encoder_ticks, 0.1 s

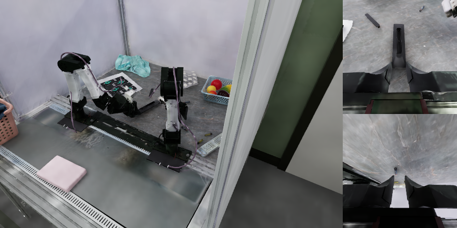R joints 24 87 51 -58 6 -47, 203 -269 51, -1 -13 -99, 94 -35 4, 31. L joints -80 95 24 34 -52 -32, 178 18 30, 86 -34 -37, -36 -93 3, 44. Camera -712 -644 902, 70 33 -64, 43 -90 0
2316,3034,2630,1393,2120,1518,31,1141,3129,2319,2436,1460,1682,44

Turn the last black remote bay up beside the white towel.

2321,3042,2615,1375,2124,1518,31,1136,3144,2307,2434,1449,1679,0
